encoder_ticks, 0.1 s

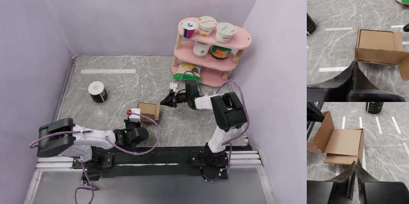R joints 16 101 42 25 -69 -33, 304 -63 107, 3 98 -20, 100 -3 2, 6. L joints -77 77 27 7 -67 -40, 202 88 111, 96 -5 -28, -5 -100 -1, 1. Camera -187 17 949, 51 -3 -86, -2 -100 3
2228,3195,2521,2336,1267,1670,6,1177,2930,2350,2129,1284,1591,1

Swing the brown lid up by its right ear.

2228,3199,2518,2326,1273,1674,6,1165,2956,2331,2178,1263,1591,0
